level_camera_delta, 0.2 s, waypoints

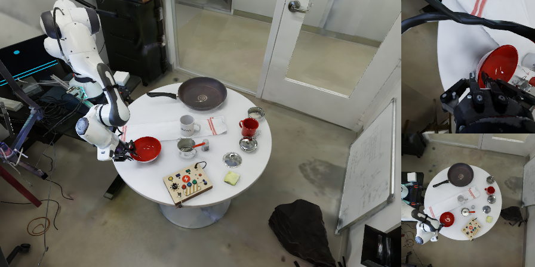R -338 1017 721, 37 91 20, 72 -41 56, 24. Camera 1061, 0 76 65, 100 0 0

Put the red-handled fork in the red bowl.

R496502503498498500516
